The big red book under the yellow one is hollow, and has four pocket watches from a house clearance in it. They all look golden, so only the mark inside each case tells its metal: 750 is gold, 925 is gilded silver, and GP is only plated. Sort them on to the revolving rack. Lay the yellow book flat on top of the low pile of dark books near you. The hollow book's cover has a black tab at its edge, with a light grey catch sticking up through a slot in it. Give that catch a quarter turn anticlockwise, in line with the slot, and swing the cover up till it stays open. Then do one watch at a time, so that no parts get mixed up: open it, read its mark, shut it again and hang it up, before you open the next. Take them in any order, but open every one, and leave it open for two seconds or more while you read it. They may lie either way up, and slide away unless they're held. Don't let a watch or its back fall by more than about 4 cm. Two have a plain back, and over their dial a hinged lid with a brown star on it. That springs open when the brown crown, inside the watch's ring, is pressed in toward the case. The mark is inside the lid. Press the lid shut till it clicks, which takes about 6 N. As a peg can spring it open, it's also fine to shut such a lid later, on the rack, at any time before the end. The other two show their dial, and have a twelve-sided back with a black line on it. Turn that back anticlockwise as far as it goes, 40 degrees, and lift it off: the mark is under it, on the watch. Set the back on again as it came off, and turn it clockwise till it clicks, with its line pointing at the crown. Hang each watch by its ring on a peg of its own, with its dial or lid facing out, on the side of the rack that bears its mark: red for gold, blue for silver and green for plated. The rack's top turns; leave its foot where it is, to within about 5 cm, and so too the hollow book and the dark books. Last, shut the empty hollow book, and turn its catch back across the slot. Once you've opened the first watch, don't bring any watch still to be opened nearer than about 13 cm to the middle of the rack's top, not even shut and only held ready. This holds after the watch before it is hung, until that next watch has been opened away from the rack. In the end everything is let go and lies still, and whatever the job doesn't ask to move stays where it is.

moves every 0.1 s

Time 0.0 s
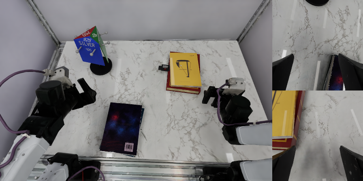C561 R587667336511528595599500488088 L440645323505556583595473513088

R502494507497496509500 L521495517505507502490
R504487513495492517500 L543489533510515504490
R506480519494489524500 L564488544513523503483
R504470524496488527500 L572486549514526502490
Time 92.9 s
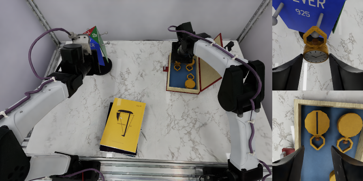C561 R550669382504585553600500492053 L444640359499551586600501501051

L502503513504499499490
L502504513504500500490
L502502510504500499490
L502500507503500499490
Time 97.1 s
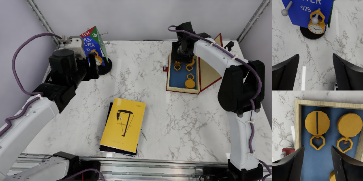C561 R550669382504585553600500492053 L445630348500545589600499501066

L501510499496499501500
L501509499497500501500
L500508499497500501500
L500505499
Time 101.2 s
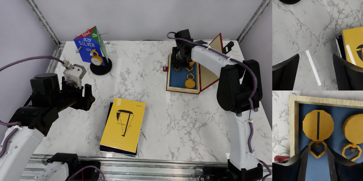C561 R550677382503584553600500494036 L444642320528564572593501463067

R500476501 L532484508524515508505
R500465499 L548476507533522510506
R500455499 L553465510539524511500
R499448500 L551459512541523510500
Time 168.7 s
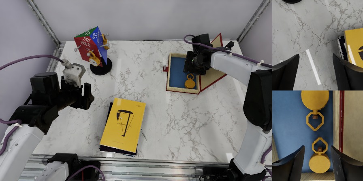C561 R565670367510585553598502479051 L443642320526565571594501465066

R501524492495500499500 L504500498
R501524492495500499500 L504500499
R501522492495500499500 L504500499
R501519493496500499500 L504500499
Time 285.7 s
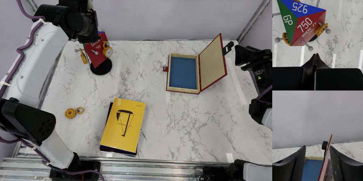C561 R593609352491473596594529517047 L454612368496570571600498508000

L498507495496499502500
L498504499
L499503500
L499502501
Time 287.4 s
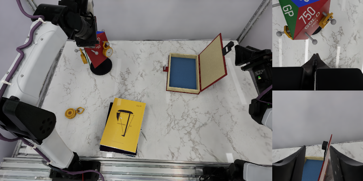C561 R593609352491473596594529517047 L449617362496579561600504502000

L454501426478533508500
L459504423481536507514
L465517422480539506506
L471533431479539507515
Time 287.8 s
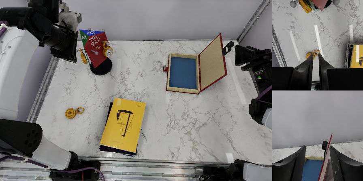C561 R593609352491473596594529517047 L436616346501587549597511479009

L475540442478539507507
L478546451479539507525
L480547455481540506516
L476550457483539508526
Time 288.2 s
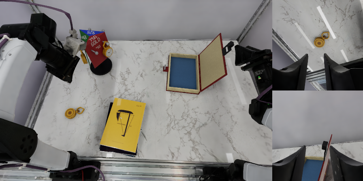C561 R593609352491473596594529517047 L426632331505597525582510444032

L473550461486538509516
L472551462486537509527
L471552465487537510516
L478551469488534507522
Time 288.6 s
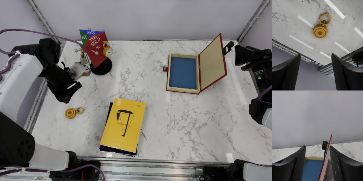C561 R593609352491473596594529517047 L418648319502600506559504420062

L486550473489532504511
L492544485495523501508
L495541494499515500500
L497528498501508499500
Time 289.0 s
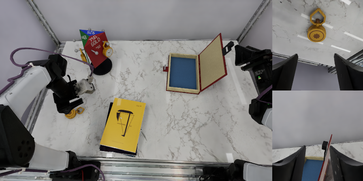C561 R593609352491473596594529517047 L416661315499600500542500409071

L498518498501505499500
L499511496499503499500
L499509491497502498500
L500509487496502498500
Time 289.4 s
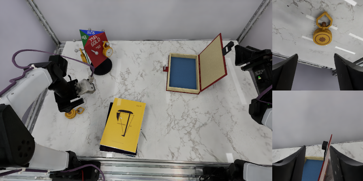C561 R593609352491473596594529517047 L415662318498600504540504408071

L500509486495502498500
L501508487495501498500
L501504492497501498500
L502502495
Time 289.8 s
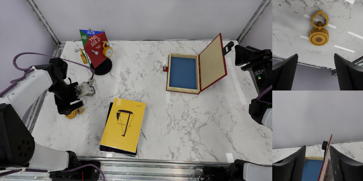C561 R593609352491473596594529517047 L415664315498600501538501408071

L502501496
L503501497
L503500498
L502500499
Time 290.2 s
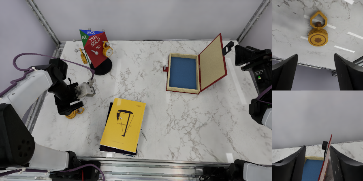C561 R593609352491473596594529517047 L415664315499600501538501407071

hold
hold
hold
hold
L497510500501501500500
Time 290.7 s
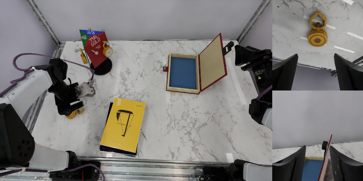C561 R593609352491473596594529517047 L415665315500600500538500407071

L495520501502502501500
L495519501
L494519507504502501500
L493517511505502501500
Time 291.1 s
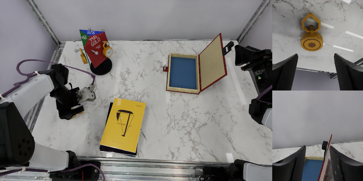C561 R593609352491473596594529517047 L415670312500600498537498407071

L494516510505502501500
L495516509504502501500
L497513510504502501500
L497512511504501501500
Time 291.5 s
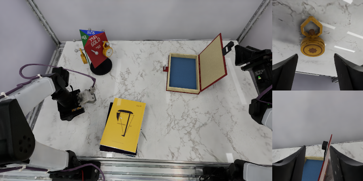C561 R593609352491473596594529517047 L414675312500600499536499407071

L498509510503501501500
L498509508
L498509506
L498508505
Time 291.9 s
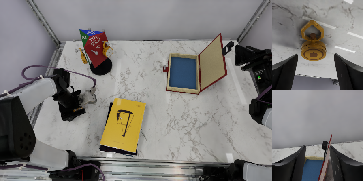C561 R593609352491473596594529517047 L414677312500600499536499407071

L499508504501501501500
L498508505
L498507505
L498505505
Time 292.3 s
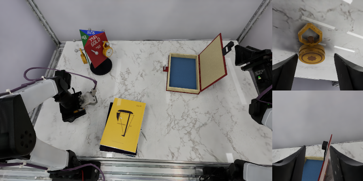C561 R593609352491473596594529517047 L414679311500600498536498407071

L498502506
L498502507
L498501506
L498501506
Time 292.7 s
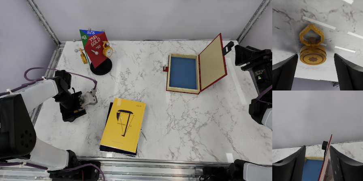C561 R593609352491473596594529517047 L414679312500600499536499407071

L499501504
L499500502
hold
hold
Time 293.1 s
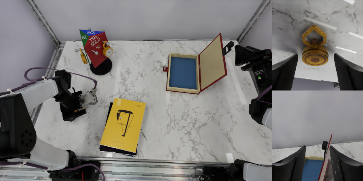C561 R593609352491473596594529517047 L414680313500600500535500406071

hold
hold
L499499500499500500466
L499500500499500500466
L500500500500500500475
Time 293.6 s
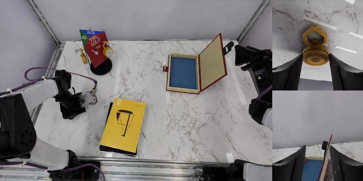C561 R593609352491473596594529517047 L414680313500600500535500406051

L500499500500500500487
L500499500500499500487
L500499500500499500487
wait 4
L499479502
L499458503
L503446505
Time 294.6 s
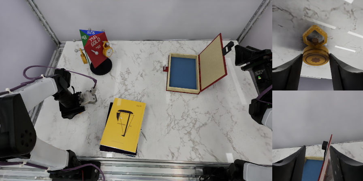C561 R593609352491473596594529517047 L413676314500600499535499406051

L507440507
L519448513511489496490
L529458519518479492490
L536468521523469489490
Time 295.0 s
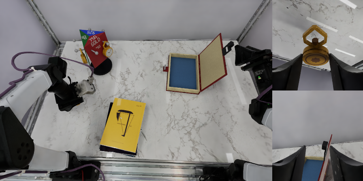C561 R593609352491473596594529517047 L417662318501600508543507410051

L542472525526464487490
L541472529528460488490
L539473530529458489490
L537473531529457489490
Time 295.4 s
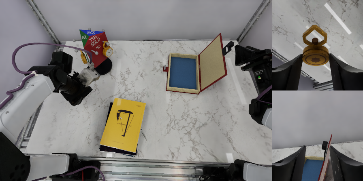C561 R593609352491473596594529517047 L429655323502595531570520432051

L534470534531455489490
L535461541535455487490
L536452546538455486490
L536453546538455485490
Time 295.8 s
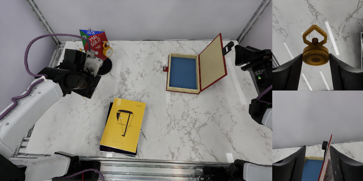C561 R593609352491473596594529517047 L441648330495586552590526466051

L536453546537454485490
L535450546538454485490
L534450545537454485490
L531454539536454487490
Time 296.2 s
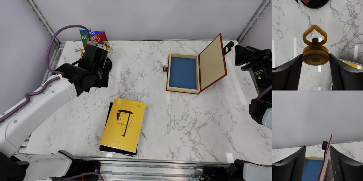C561 R593609352491473596594529517047 L453640339480572567598521507051

L527456533534454489490
L520461532533456490490
L513467530531458492490
L499486532523471493490
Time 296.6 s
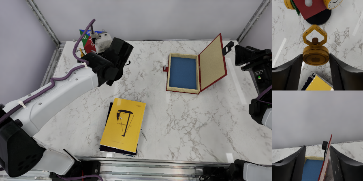C561 R593609352491473596594529517047 L463634348461558572590507543051

L491502534515483494490
L483507531511491496490
L480507532510494497490
L483507525507496499490
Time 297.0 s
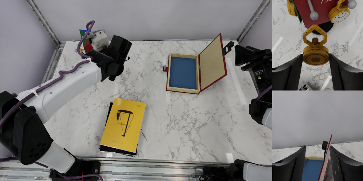C561 R593609352491473596594529517047 L458637355454554570584502554051

L487506520505498501490
L493502515504499501490
L497499510504500500490
L499498507504500500490
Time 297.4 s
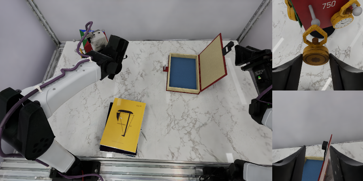C561 R593609352491473596594529517047 L456639358452553570584502555051

L499497506504500500490
L499497506504500500490
L499497505504500500490
L499497505503499500490
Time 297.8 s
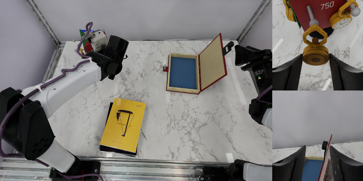C561 R593609352491473596594529517047 L456639358453552571584502554051

L498497503
L498496503
L498496502
L498497501
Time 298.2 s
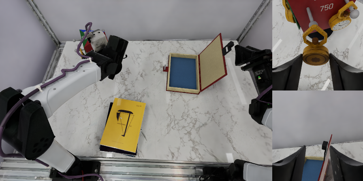C561 R593609352491473596594529517047 L456639359453552572584500555051

L499497500
L499497500
L499498500
L499498500
hold
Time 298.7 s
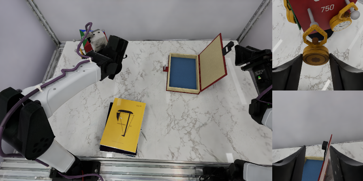C561 R593609352491473596594529517047 L456639359452551572583501555051

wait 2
L500500502
L499501503
L498502504501499499490
L497503505
L498504506
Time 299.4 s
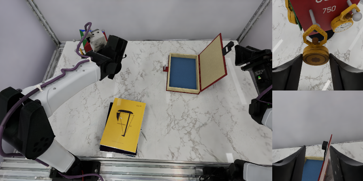C561 R593609352491473596594529517047 L455639359452551571583501556051

L498504507
L499505507501499499490
L499505507
L499505507
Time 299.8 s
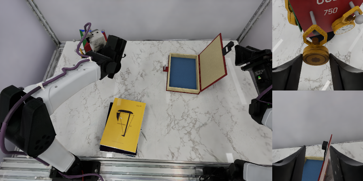C561 R593609352491473596594529517047 L454640361450551570582501557051

L499504508502499499490
L500502508503499498490
L500502508503499498490
L498503508502499498490
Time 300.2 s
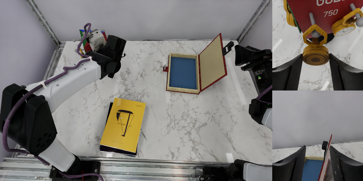C561 R593609352491473596594529517047 L453641362450551570582500558051

L497503509502499498490
L496504509502498498490
L496504509502498498490
L498503507
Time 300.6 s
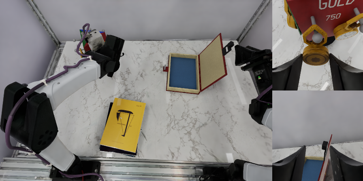C561 R593609352491473596594529517047 L451642364449550569580499560051

L500501506
L502499505
L503499505
L503499504
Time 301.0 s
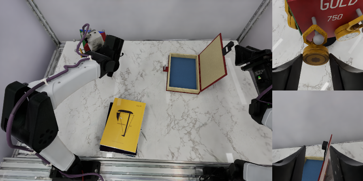C561 R593609352491473596594529517047 L451642364448550569580499560051

L503499504
L503499504
L502499503
L502499502
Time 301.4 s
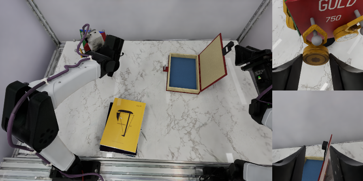C561 R593609352491473596594529517047 L451642365448550570580498560051

L501499502
L501499501
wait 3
L502500500500501500515
L501500500500501500515
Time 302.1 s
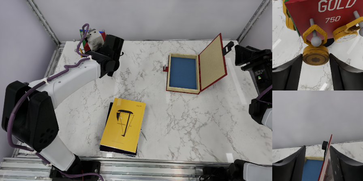C561 R593609352491473596594529517047 L451642365449550570580498560052

L501500500500501500514
hold
hold
L500501498
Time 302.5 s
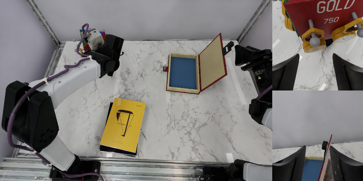C561 R593609352491473596594529517047 L451642365449549571580497560066

L500501498
L505497491
L509493484
L511491480
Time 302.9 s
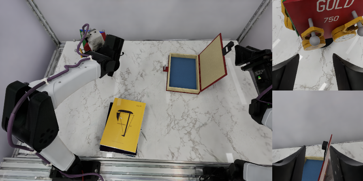C561 R593609352491473596594529517047 L452642365449550570580497560066

L511488478
L511480473499499501500
L511475468500497502500
L511473469501496502500
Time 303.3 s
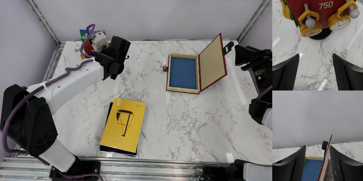C561 R593609352491473596594529517047 L458640359452552571582497558066

L512472472502497502500
L505479479502496502500
L498486485501496502500
L492490489501496503500
